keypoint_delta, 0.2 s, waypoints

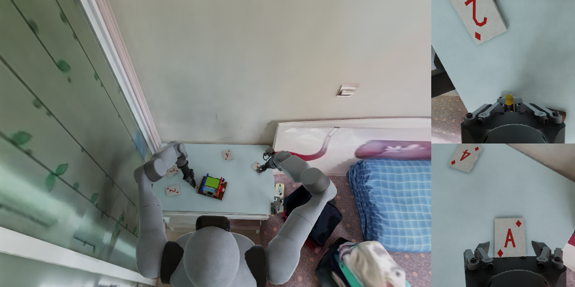R 277 1361 731, -24 91 33, 81 0 59, 75. L -157 1365 600, 35 84 -42, 27 34 90, 13. Camera 1396, -1 83 56, 100 2 0

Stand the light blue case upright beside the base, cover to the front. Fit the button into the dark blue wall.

R500500500497500497504500503 L505499500496496488503505511
